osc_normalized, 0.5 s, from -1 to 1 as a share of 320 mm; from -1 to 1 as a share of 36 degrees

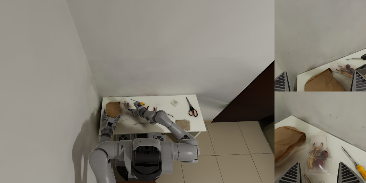R 483 108 64, 57 51 -64, 66 -75 0, 71. L 360 249 193, 92 -3 -38, -14 -95 -28, 119. Camera -190 46 1340, 55 1 -83, 3 -100 1

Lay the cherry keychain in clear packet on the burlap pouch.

[0.048, 0.056, -0.056, -0.004, 0.001, -0.054, -0.21, 0.000, 0.000, 0.000, 0.000, 0.000, 0.000, -0.98]
